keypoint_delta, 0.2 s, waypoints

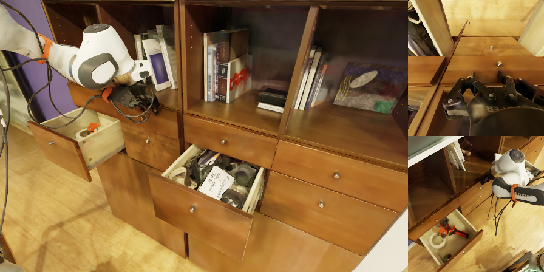R -214 352 741, 22 89 39, -88 1 48, 67. Camera 320, 1 53 85, 100 -2 0

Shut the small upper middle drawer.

R514501527499497510506496504
